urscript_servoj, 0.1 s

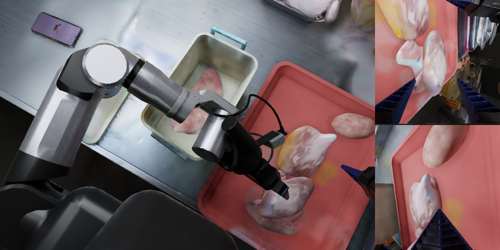R joints -33 -63 9 -56 -104 79 -97, 438 -389 69, 38 56 -74, -13 -76 -64, 0. L joints -96 32 -89 -100 97 23 18, 273 -216 133, -5 -76 -65, -16 -64 76, 88. Camera 176 -3 914, 17 10 -98, 49 -87 0
servoj([-0.5772, -1.1071, 0.1598, -0.9689, -1.8195, 1.3829, -1.6913]) # right
rq_move(255) # right
servoj([-1.6716, 0.5615, -1.5586, -1.7397, 1.6940, 0.3950, 0.3216]) # left
rq_move(38) # left

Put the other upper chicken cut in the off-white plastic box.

servoj([-1.6694, 0.5632, -1.5612, -1.7424, 1.6917, 0.3942, 0.3190]) # left
